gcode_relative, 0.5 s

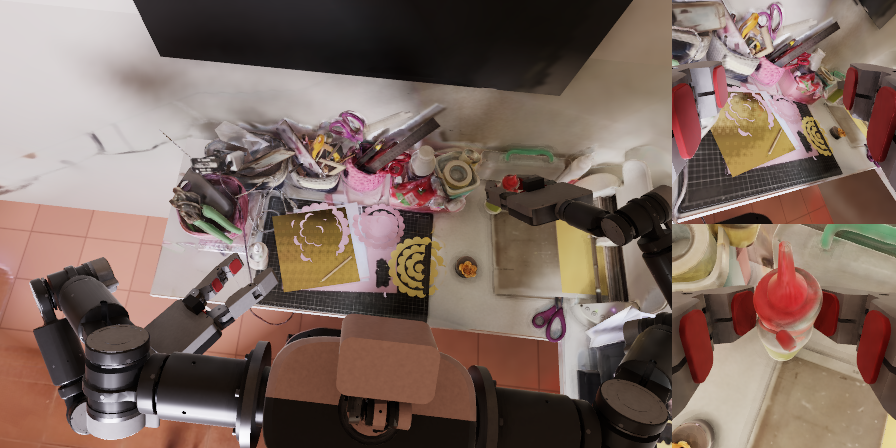R 568 -329 130, 55 22 -81, 36 -93 -1, 41. L 258 252 230, 79 -56 -24, -36 -75 55, 106. Camera 6 58 1296, 33 2 -94, 11 -99 1

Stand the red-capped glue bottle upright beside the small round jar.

T1 G91 G1 X-142.8 Y40.7 Z41.1 A0.6 B2.7 C25.9 S39.8
